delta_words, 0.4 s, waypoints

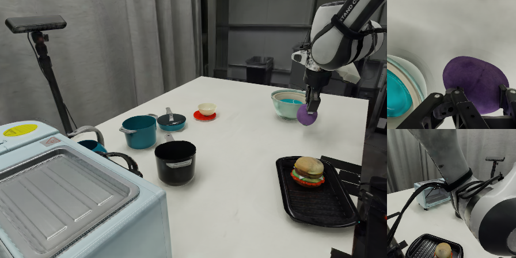R 384 359 806, 5 98 18, -26 19 -95, 39. Camera 445, -1 45 89, 100 3 0

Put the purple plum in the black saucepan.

R left 78 up 43 near 48 tipnear 2 cw 9 tipleft 1 close 1
